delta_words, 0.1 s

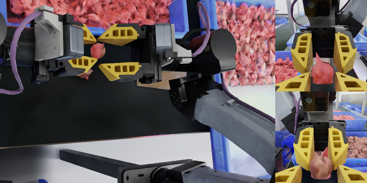R 217 495 115, -100 0 -5, -5 1 100, 37. L 189 497 115, 100 0 5, 5 -2 -100, 23. Camera 708, 49 87 9, 87 -49 0

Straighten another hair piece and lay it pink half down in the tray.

R right 0 tipaway 0 close 1 L right 0 tipaway 0 close 4
